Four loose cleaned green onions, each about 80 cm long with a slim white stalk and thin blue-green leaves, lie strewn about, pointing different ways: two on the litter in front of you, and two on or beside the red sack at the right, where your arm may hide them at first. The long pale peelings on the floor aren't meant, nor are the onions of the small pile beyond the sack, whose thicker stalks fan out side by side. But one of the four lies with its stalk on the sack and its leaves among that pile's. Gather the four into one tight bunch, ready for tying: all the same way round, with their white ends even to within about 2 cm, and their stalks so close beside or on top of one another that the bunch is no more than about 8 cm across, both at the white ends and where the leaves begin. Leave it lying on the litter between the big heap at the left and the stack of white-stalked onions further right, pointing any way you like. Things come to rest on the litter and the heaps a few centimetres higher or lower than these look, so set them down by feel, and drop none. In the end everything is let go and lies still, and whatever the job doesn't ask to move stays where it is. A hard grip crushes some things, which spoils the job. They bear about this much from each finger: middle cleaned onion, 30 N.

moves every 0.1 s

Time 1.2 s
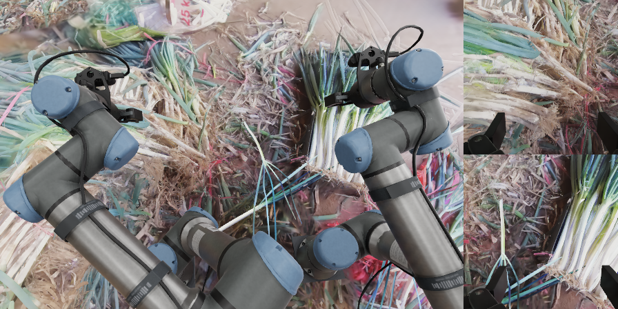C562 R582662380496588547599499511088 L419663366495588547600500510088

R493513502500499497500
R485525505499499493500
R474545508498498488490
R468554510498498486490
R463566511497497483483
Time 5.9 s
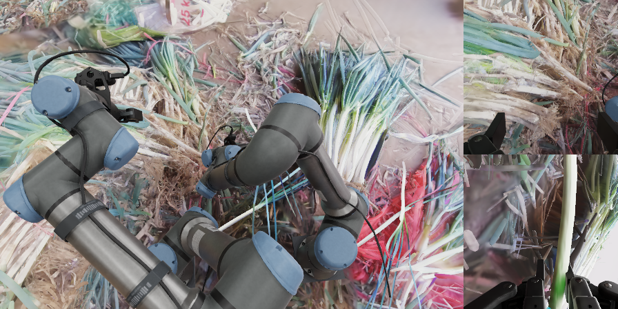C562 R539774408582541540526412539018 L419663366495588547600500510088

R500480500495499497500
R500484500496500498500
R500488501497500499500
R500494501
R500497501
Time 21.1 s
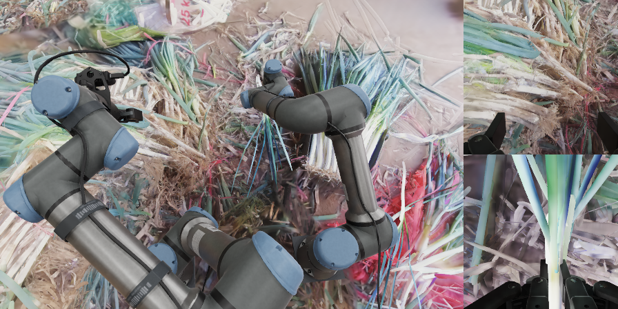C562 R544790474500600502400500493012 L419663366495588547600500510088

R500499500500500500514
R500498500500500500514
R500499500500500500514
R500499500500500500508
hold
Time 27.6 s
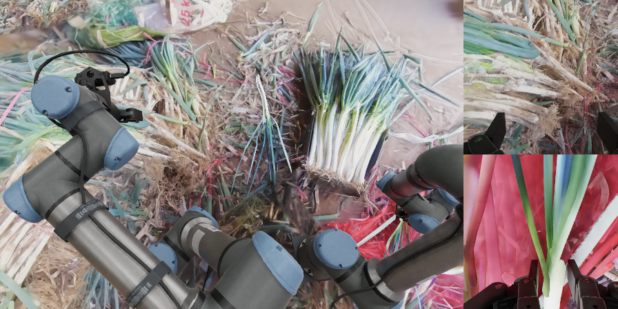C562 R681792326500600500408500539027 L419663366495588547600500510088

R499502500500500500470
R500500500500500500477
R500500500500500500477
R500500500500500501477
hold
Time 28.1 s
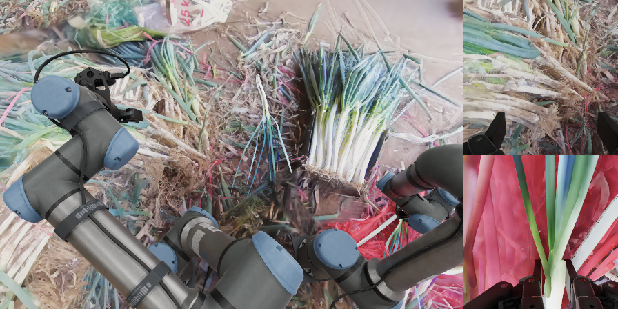C562 R681793326500600500408500539023 L419663366495588547600500510088

hold
hold
hold
R500486500
R500471500
R499447501
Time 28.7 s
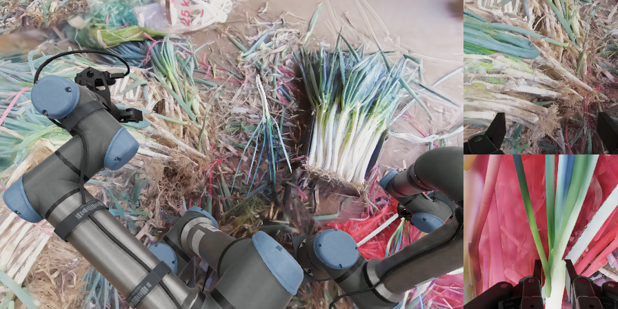C562 R681786326499600500408499539023 L419663366495588547600500510088

R498435502500498499490
R492424505500494499490
R486423508500490499490
R477424514501487500490
R472426518501484500490
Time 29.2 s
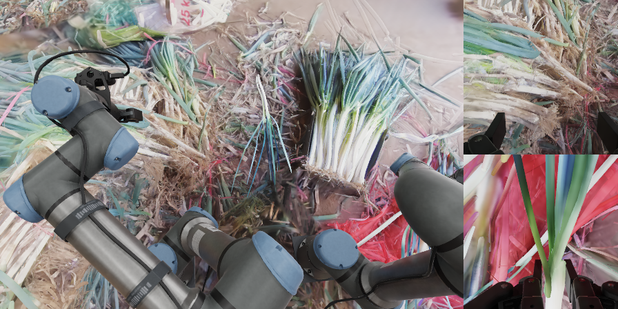C562 R675754329499600500404500527023 L419663366495588547600500510088

R465432525501481500490
R461436530500479499490
R455448539500478499490
R452456545500477499490
R449472553500478500490
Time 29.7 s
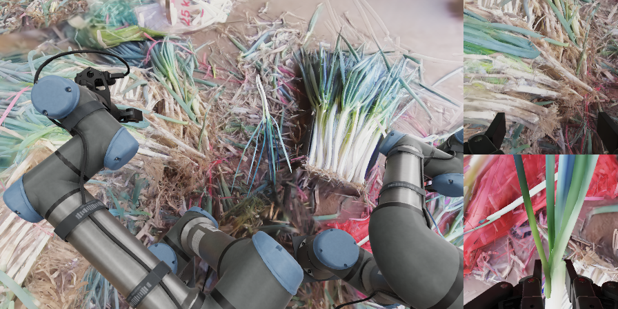C562 R655730345500600500400500494023 L419663366495588547600500510088

R448482557500479500490
R449496561500481500490
R450502562501481500490
R451509563501483500490
R451512563500485500490
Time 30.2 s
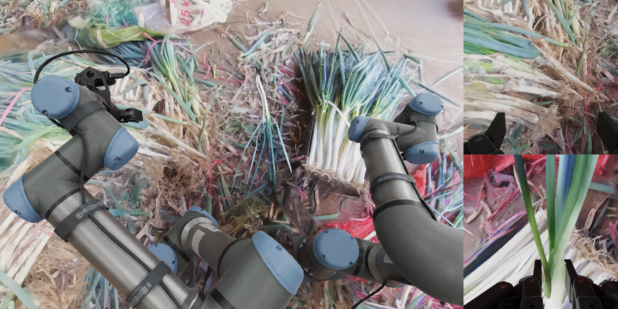C562 R632729372500600500406500465023 L419663366495588547600500510088

R452516563500487500490
R454518563500488501490
R455521562500489501490
R454521562500491501490
R453522562500493501490
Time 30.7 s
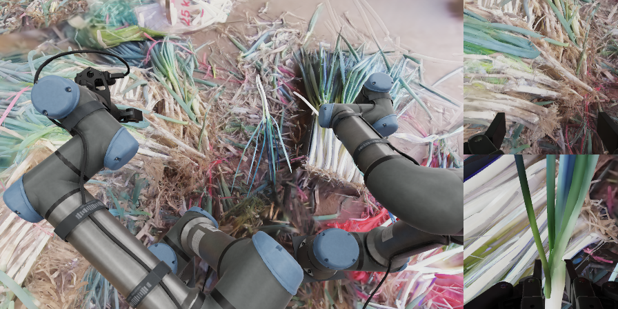C562 R611738399499600499414499449023 L419663366495588547600500510088

R453521562500494501490
R452520562499496502490
R452519562
R450517562499502503490
R450517561499504503490
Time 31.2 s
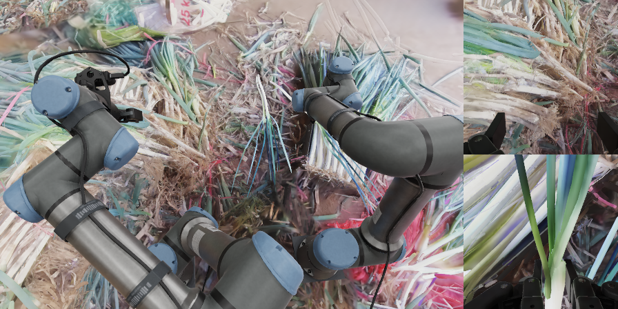C562 R589747427496600498415496447023 L419663366495588547600500510088

R448514560498507503490
R448513559497508503490
R445511558496512504490
R444510557496514504490
R442508555495518504490
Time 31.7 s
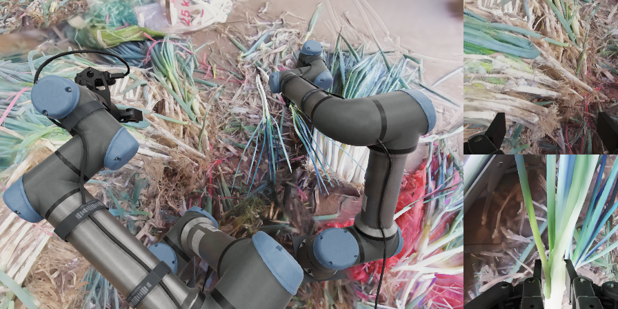C562 R564753453490599494408488463023 L419663366495588547600500510088

R441506554495520504490
R439508552493523505490
R438511550493523505490
R453525536494518504490
R468538523496512502490
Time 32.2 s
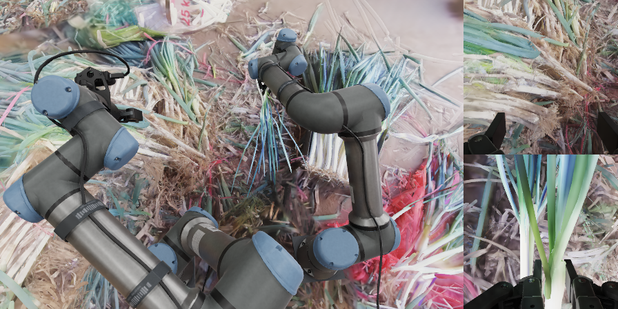C562 R540760474481598489402480495023 L419663366495588547600500510088

R487545508498506501490
R493543505
R499540500
R500539500
R500530500
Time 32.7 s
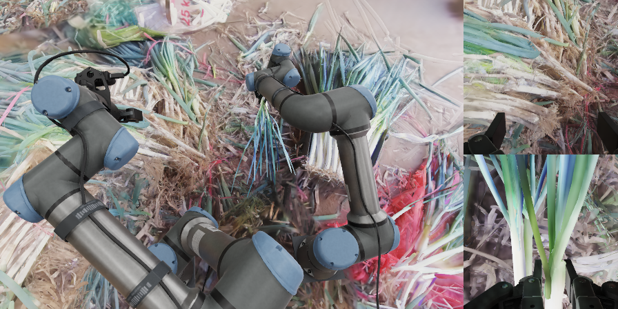C562 R537779476480597489402480499023 L419663366495588547600500510088

R500524500
R500512500
R500505500
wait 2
R500501500
R500502500
R500503500
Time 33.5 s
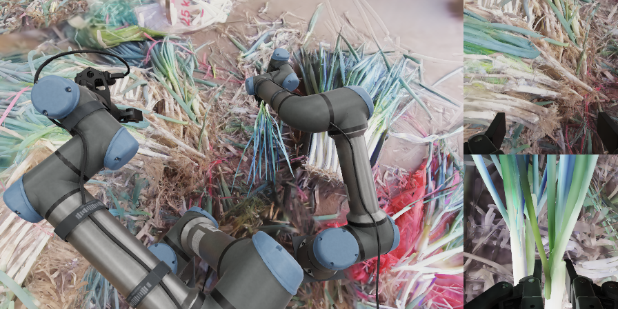C562 R537784476480597489402480499023 L419663366495588547600500510088

R500503500
R500503500
R500503500
R500503500
R500503500
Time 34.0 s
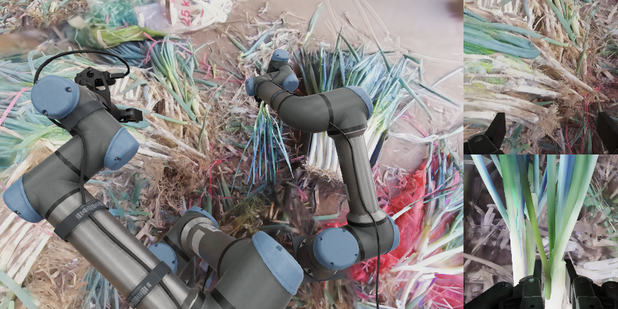C562 R537785476480597489402480499023 L419663366495588547600500510088

R500503500
R500503499
R500503499
R500503500
R500503500
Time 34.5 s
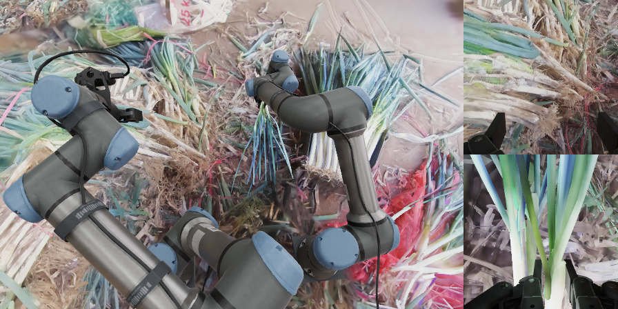C562 R537786475480597489402480499023 L419663366495588547600500510088

R500503500
R500502500
R500503500
R500503500
R500504500
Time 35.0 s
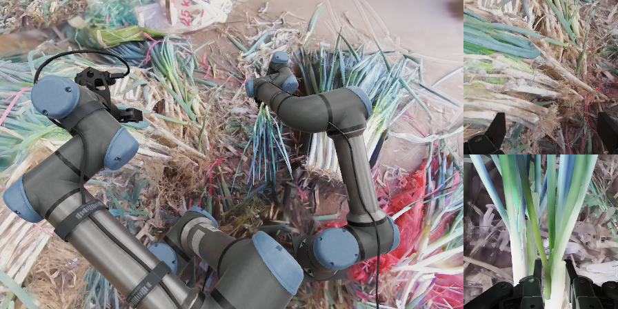C562 R537787475480597489402480499023 L419663366495588547600500510088

R500503500
R500503500
R500503500
R500503500
R500503500
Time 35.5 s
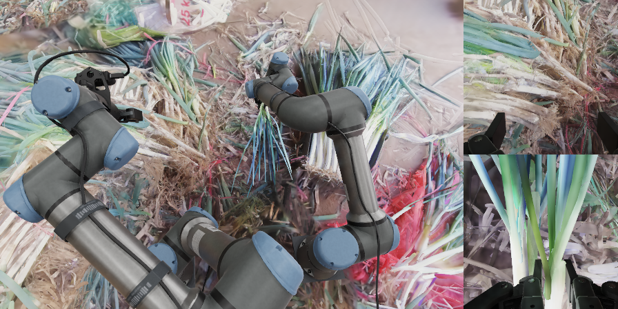C562 R537788475480597489402480499023 L419663366495588547600500510088

R500503500
R500503500
R500503500
R500503500
R500504500
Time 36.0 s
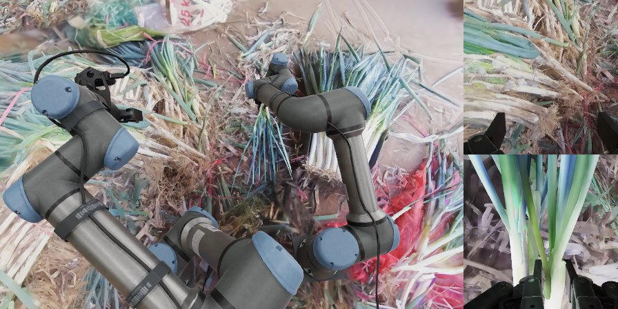C562 R537789475480597489402480499023 L419663366495588547600500510088

R500504500
R500500500
R500500500
hold
hold
R500499500500500500514
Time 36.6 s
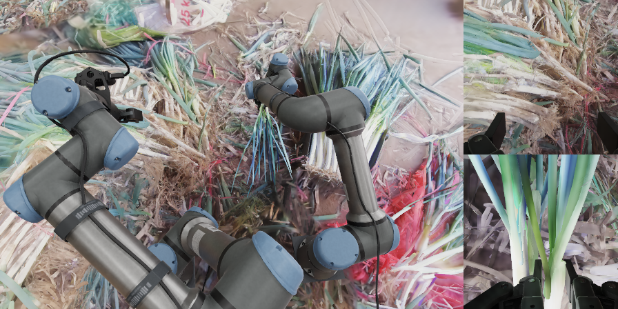C562 R537790476480597489402479499023 L419663366495588547600500510088

R500498500500500500512
R500498500500500500512
R500498500500500500507
hold
R500498501
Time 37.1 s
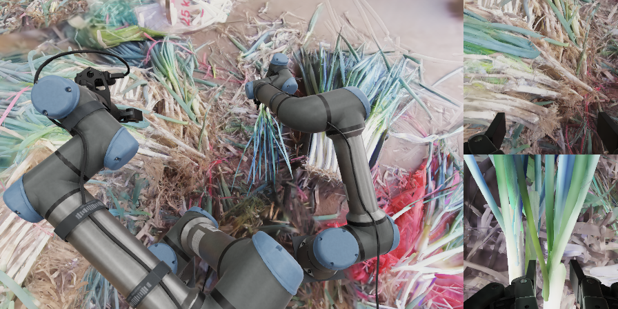C562 R537790475480597489402479499035 L419663366495588547600500510088

hold
hold
hold
hold
hold
hold
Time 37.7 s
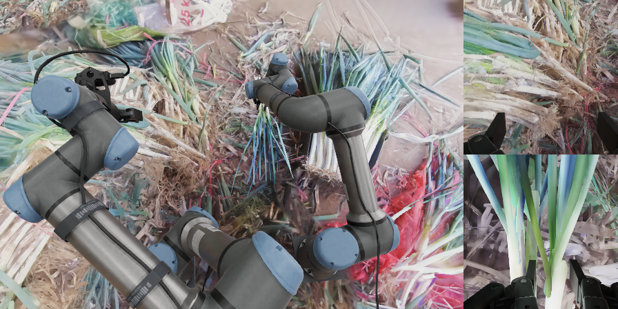C562 R537790475480597489402479499035 L419663366495588547600500510088

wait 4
R503486500
R506471500
R514451493501497500500
R520442486502495499500
R534449466504487498510
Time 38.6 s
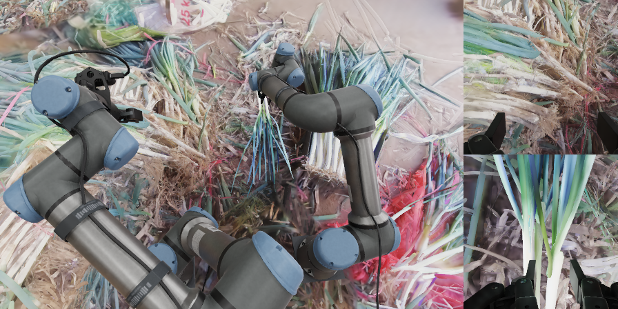C562 R543772472481598490402480494035 L419663366495588547600500510088

R543462453506482497510
R551477441507477496510
R552480441507477496500
R554484440506476496500
R554484440505476496500
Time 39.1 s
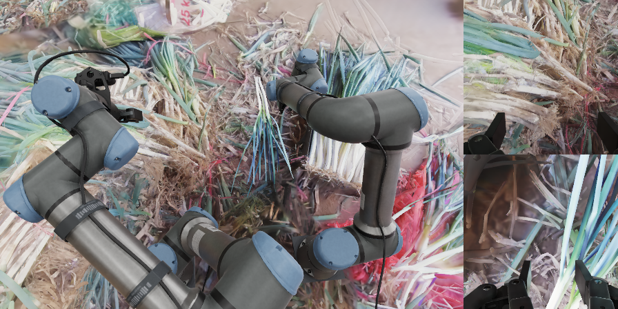C562 R566761447489599494410488459045 L419663366495588547600500510088

R555484441504476496500
R555484442504477496500
R557486443504477497500
R558488443504477497500
R559491444502476497500
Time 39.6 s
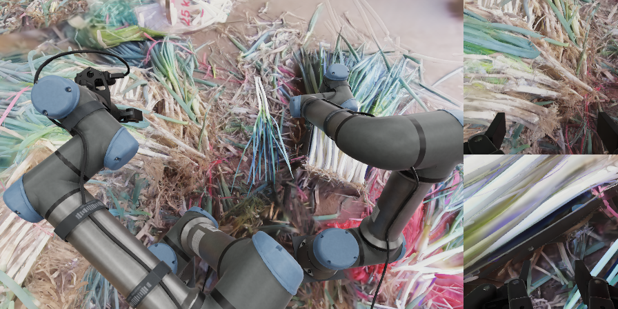C562 R592754422496600498430496428045 L419663366495588547600500510088

R560493444502476497500
R560498445501476498500
R561501445502477499500
R561505447501477499500
R562507446501477499500
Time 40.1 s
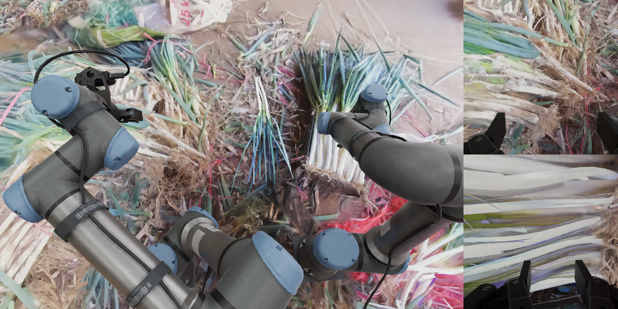C562 R620753397499600500461500408045 L419663366495588547600500510088

R562510447500477499500
R562511447500477499500
R562513448500477500500
R562513447500477500500
R561514447500477500500
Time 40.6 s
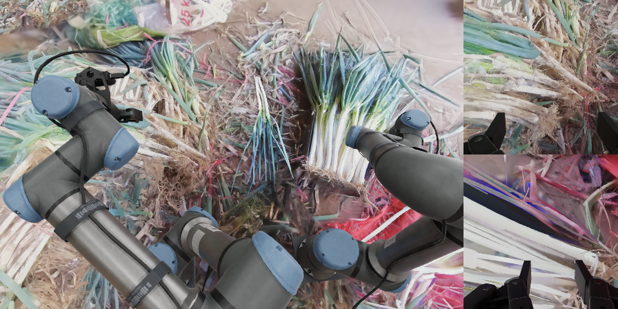C562 R649758374500600501496501400045 L419663366495588547600500510088

R560514447499477500500
R561515447499477500500
R562514447499477500500
R561515447500476500500
R561515447500476500500
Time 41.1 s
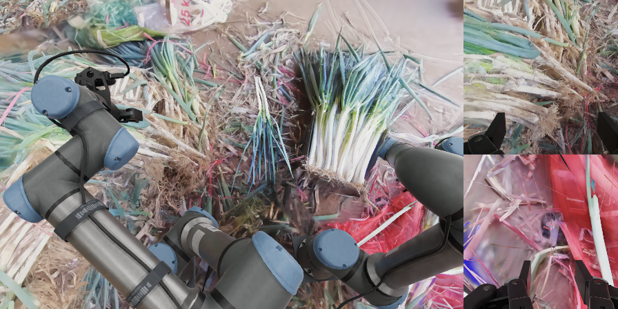C562 R677763350501600500533500406045 L419663366495588547600500510088

R554523452500479500500
R548529458500481501500
R527536475500489501500
R513537489500495501500
R500526500
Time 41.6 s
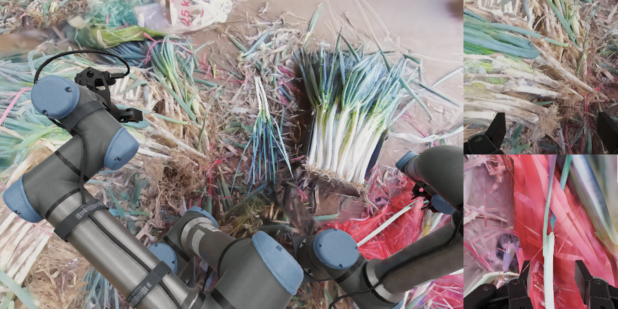C562 R693776337500600500551500414045 L419663366495588547600500510088

R499513500
R498502499
R498502499
R498502499
hold
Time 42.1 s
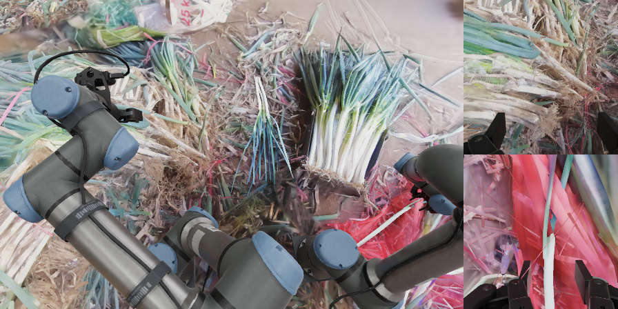C562 R692778337500600500551500414045 L419663366495588547600500510088

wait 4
R503513502496499497500
R505526504491499495500
R506538505489499493495
R506540505490500494495
R505532503494500496494
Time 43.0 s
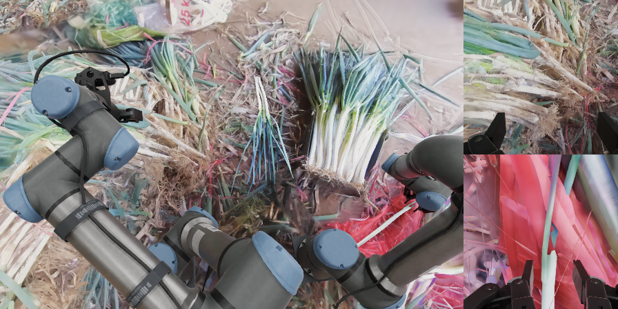C562 R694791339507599488551486415040 L419663366495588547600500510088

R502523502497500498500
R501509501
R500503501
R500499500
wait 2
R501500501
R501501501
hold
R500502500
R500503500
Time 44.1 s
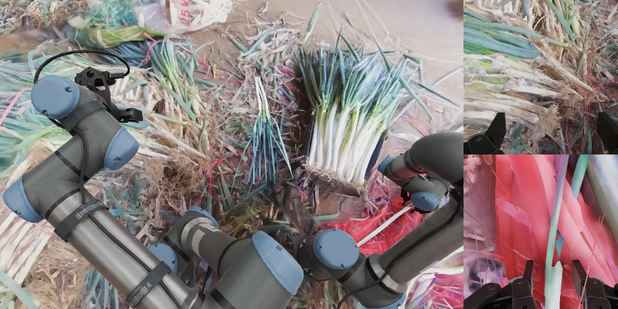C562 R695795339509599487551484416039 L419663366495588547600500510088

R500503500
R500503500
R500503500
R500500500
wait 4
R500499500
hold
R500499500500500500461
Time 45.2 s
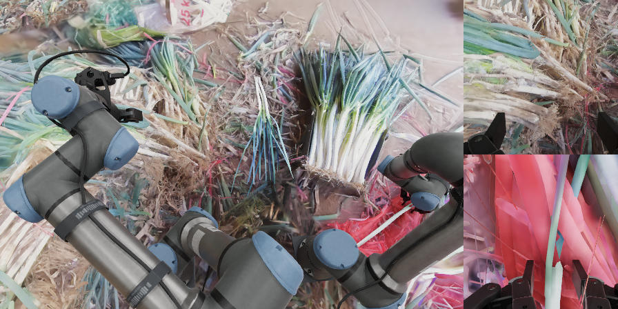C562 R695796339508599487551484416039 L419663366495588547600500510088

R500499500500500500461
R500499500500500500462
R500499500500500500476
R500500500500500500484
R500500501500500500485
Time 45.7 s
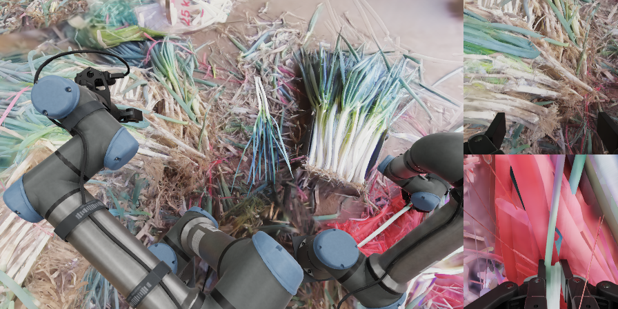C562 R695795339508599487551484416015 L419663366495588547600500510088

R500500501500500500485
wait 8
R500485499
R500471499
R497448504501501500490
R493439509501503500490
R480436526502508499490
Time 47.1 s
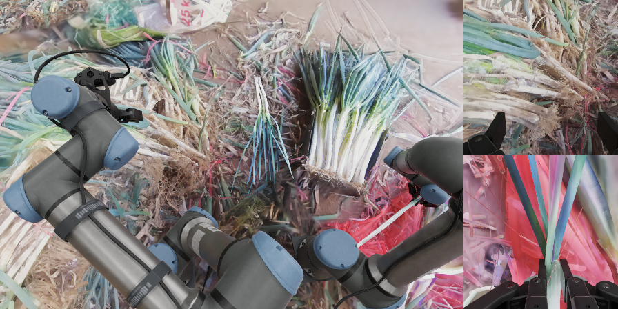C562 R693778341508599487549485414015 L419663366495588547600500510088

R470442538503512499490
R459452549504516499490
R456457551504518500490
R452464554504519500490
R450466554504520500490
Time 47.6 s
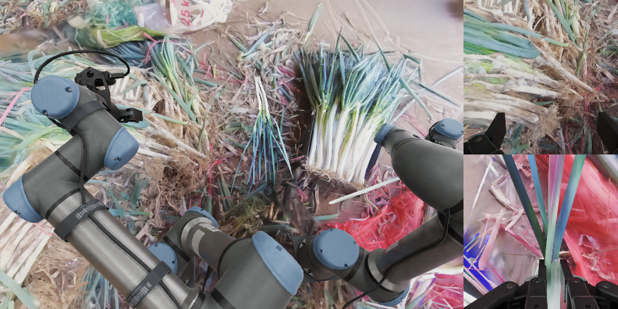C562 R674757363506599491525489404015 L419663366495588547600500510088

R447472554504520500490
R445475554504521500490
R443481553504522500490
R441484552504524500490
R439489551503524501490
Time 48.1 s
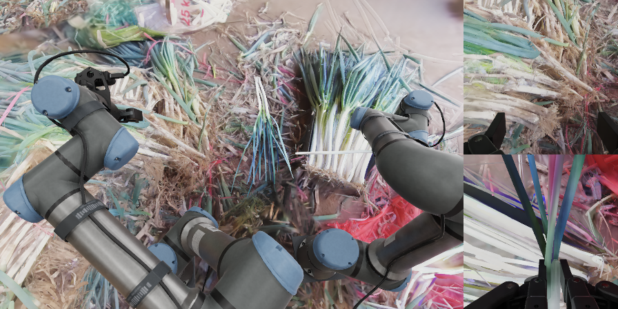C562 R648748386503600495491495401015 L419663366495588547600500510088

R438491550503524501490
R437495549502524501490
R436498549502525500490
R436501549501525500490
R437502549500525500490
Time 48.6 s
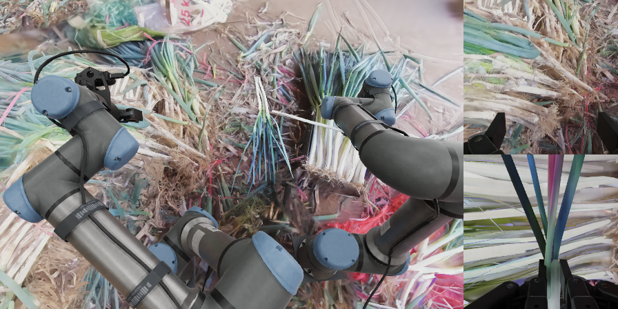C562 R619746409501600497453498412015 L419663366495588547600500510088

R437503549499524500490
R437503550499524500490
R438504550498524499490
R439505551497524499490
R439505551496523499490
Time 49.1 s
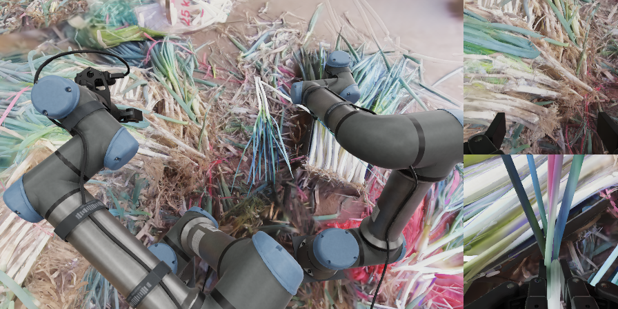C562 R591747431501600494424497435014 L419663366495588547600500510088

R439506551496523499490
R439506551496523498490
R439506551495523497490
R438507551495522497490
R439508550495522497490
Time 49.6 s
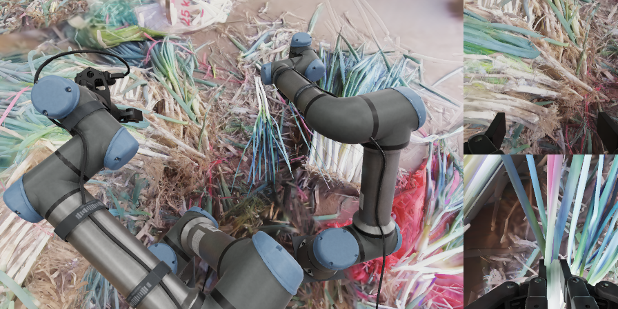C562 R563749455501599487406497467014 L419663366495588547600500510088

R439513549495522497490
R440516549494522496490
R454530536495517497490
R469541524497511498490
R488548508499504499490
